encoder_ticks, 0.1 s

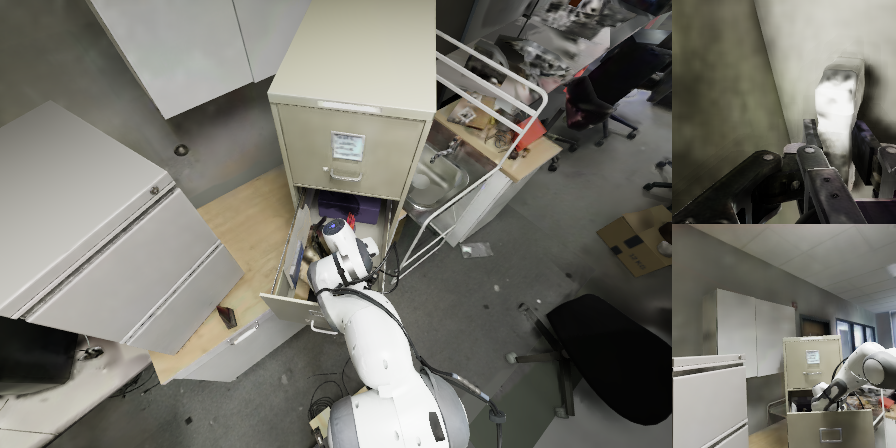R joints -14 23 -10 -106 -16 115 45, 503 -290 177, -33 -21 -92, 80 46 -39, 25. Camera 284 -8 1178, 42 -28 -86, -55 -83 0
1892,2314,1932,847,1862,3353,2558,25

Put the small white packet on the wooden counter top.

1896,2306,1938,882,1868,3308,2554,0
